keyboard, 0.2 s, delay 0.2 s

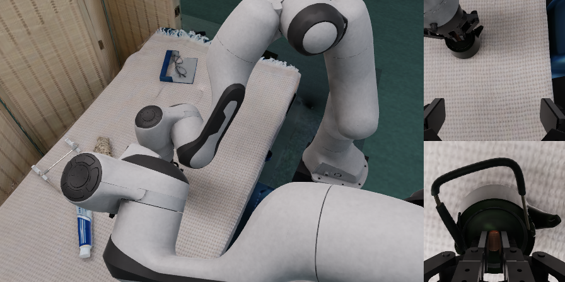R -159 966 510, 0 100 0, 97 0 -25, 10. L -143 716 327, 13 94 32, 89 3 -46, 85. Camera 1044, -1 82 57, 100 1 0

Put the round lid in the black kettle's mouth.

R> z25
